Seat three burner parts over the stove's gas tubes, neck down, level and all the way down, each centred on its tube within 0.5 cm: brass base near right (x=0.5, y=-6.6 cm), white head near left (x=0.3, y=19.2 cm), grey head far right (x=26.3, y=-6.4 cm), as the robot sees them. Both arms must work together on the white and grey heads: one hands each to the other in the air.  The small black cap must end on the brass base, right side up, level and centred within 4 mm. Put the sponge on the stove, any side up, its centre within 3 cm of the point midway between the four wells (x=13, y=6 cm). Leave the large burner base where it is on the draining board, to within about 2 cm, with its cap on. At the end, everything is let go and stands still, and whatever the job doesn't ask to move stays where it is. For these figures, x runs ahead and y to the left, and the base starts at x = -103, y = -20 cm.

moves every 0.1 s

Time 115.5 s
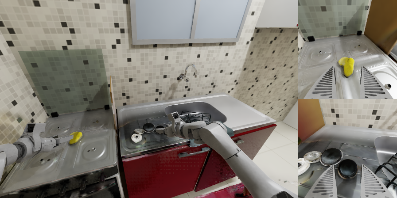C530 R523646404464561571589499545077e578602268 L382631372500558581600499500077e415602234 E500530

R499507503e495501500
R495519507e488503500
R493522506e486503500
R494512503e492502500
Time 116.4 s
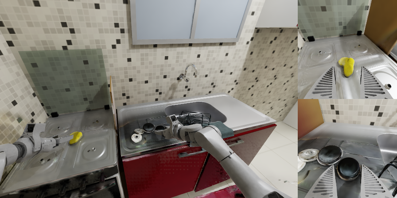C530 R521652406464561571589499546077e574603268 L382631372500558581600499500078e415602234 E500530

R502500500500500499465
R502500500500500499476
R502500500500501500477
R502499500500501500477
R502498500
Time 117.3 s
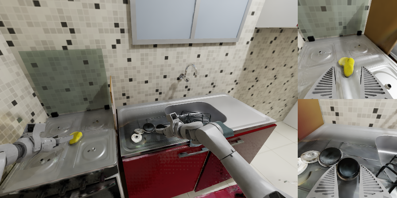C530 R522647405465561571589498545067e574603268 L382631372500558581600499500078e415602234 E500530

R497472485
R496473475
R494478467
R493480465
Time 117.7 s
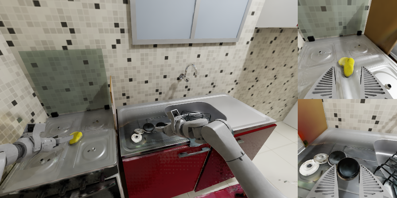C530 R521636396466561572589498545067e574604265 L382631372500558581600499500078e415602234 E500530

R495489478e502502493
R497498491e504500499
hold
R498499499
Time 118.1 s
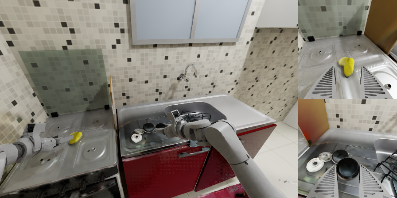C530 R520635392465561571589499545067e575605263 L382631372500558581600499500078e415602234 E500530

R498499499
R498499499
hold
hold
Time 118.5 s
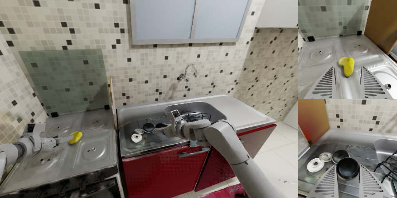C530 R520634392465561571589499545067e575605263 L382631372500558581600499500078e415602234 E500530

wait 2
R493498501500499500490e499499504
R477493502501497502490e496498508
R455484505503494504490e493497513
R434476505504492506490e489495519
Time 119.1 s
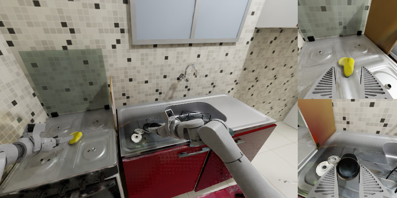C530 R510633392460559570587501549067e574605265 L382631372500558581600499500078e415602234 E500530

R418469503505490507490e487493523
R408464499506489508490e485491527
R403461492506488508490e484488529
R403462485506488508490e484486531
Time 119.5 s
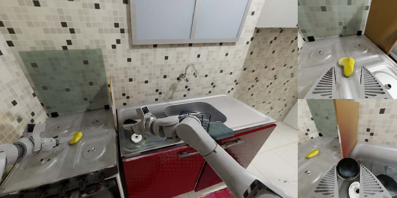C530 R466621387441549564576507565066e567601275 L382631372500558581600499500078e415602234 E500530

R407467480505489507490e484483531
R416474476504490505490e484481532
R427482475503491502490e485479532
R439491477503493500490e486478531
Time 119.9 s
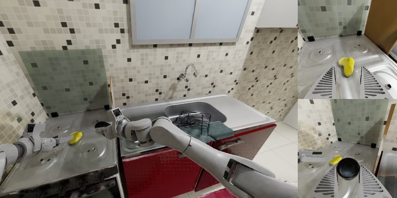C530 R432616374429544555564509576066e562594286 L382631372500558581600499500078e415602234 E500530

R453499482503496498490e489477528
R467505488503498497490e491478526
R479508495503499496490e493479523
R488511501503500496490e495481520
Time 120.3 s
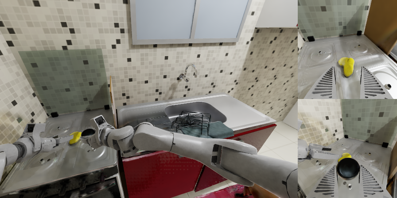C530 R419622367429547553562504579066e559587295 L382631372500558581600499500078e415602234 E500530

R495510505503501496490e497483516
R499506507503502497490e498487512
R500501507503501498490e498491508
R500498505e499496504
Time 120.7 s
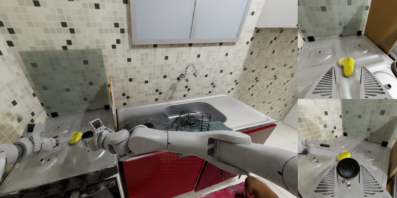C530 R419626367432548555563500578066e558583299 L382631372500558581600499500078e415602234 E500530

R500498504
R500499503
R500498502
R500498502
R500498502
R500499502
R500499501
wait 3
R499511501499500498490e494504496
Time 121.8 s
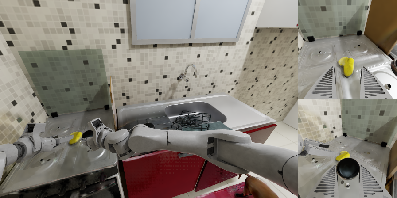C530 R419626369432549555563499578066e557583299 L382631372500558581600499500078e415602234 E500530

R500539501495500493490e482511488
R503564495491500489490e473516480
R504560488491500491490e477514481
R502532489494500496490e489508489
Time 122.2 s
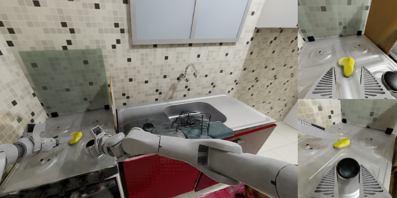C530 R420644368438560551563499578066e550586294 L382631372500558581600499500078e415602234 E500530

R500510495
R500502499
hold
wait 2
R501502499
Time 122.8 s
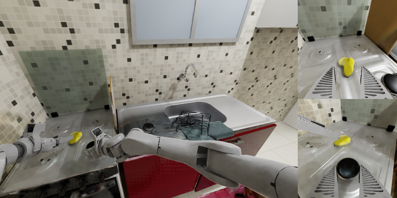C530 R420646367439561550563500578066e549587293 L382631372500558581600499500078e415602234 E500530

R501503500
R501503500
R501503500
R500503500
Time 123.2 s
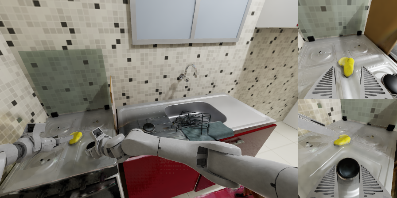C530 R420646367439561550563500578066e549587293 L382631372500558581600499500078e415602234 E500530

R500503500
R500503499
R499503498
R499504498
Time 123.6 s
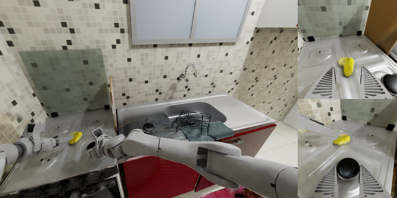C530 R420647367439561550563500578066e549587293 L382631372500558581600499500078e415602234 E500530

R499504498
R499503499
R499503499
R499503499
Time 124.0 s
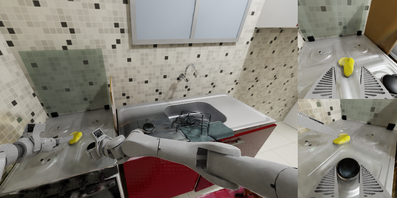C530 R420648367439561550563500578066e549588293 L382631372500558581600499500078e415602234 E500530

R499504498
R500503498
R500503498
R499503499
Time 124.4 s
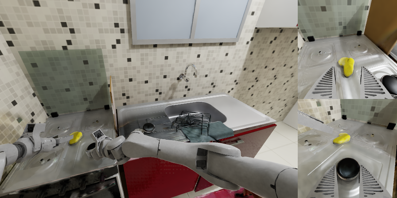C530 R420649367439561550563500578066e549588292 L382631372500558581600499500078e415602234 E500530

R499504499
R499504499
R499504498
R499503498
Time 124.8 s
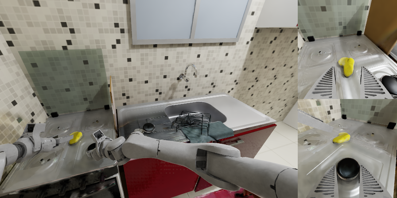C530 R420650367439561550563500578066e548588292 L382631372500558581600499500078e415602234 E500530

R500504498
R500505498
R500505498
R501506498
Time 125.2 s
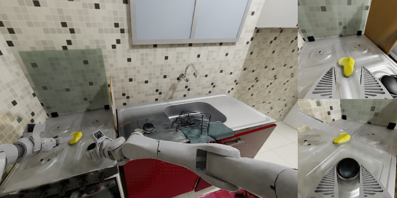C530 R420650368438561550563500578066e548588292 L382631372500558581600499500078e415602234 E500530

R501506497
R500500500
R500500500500500500490
hold
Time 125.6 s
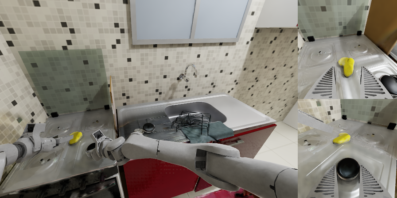C530 R420650368438561550563500578066e548588292 L382631372500558581600499500078e415602234 E500530

hold
hold
R500501500500500500514
R500501500500500500512
R500500500500500500510
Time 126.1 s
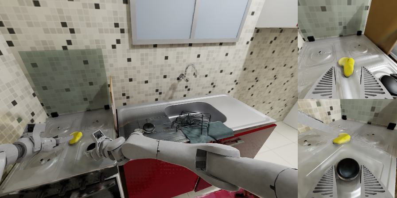C530 R419650368438560550563500578076e548588292 L382631372500558581600499500078e415602234 E500530

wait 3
R500499499
R500498499
R502491499
R504484499
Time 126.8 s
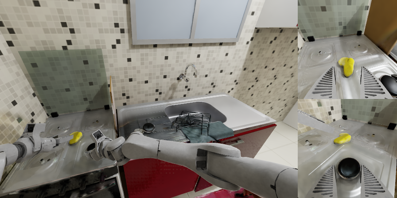C530 R420648366438561550563500578076e549588292 L382631372500558581600499500078e415602234 E500530

R505472500
R506466498
R506463498
R506463498
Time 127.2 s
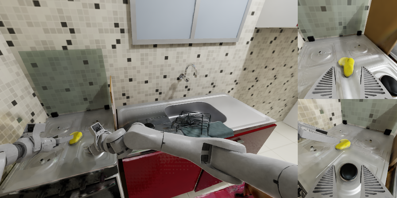C530 R422635365438561550563500578076e551586295 L382631372500558581600499500078e415602234 E500530

R504477500
R501492501
R501499502
R501498502
R501498502
R501499501
R500499501
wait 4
R499499499e500499501
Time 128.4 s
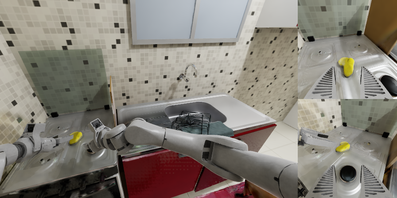C530 R422632365438561550563500578076e552585297 L382631372500558581600499500078e415602234 E500530

R497499497499500501500e500497503
R493498493497500502500e500494506
R491497491496500502500e499491509
R490496491496501502500e499487511
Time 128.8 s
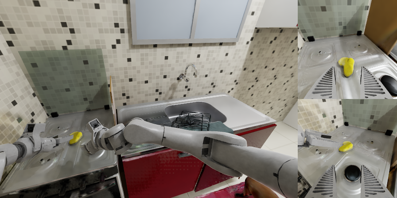C530 R420631361437562547563505577076e552582299 L382631372500558581600499500078e415602234 E500530

R491497491495502502500e499484514
R494498494494503501500e500481516
R499500499493505500500e500478517
R504502503492507500500e500476517
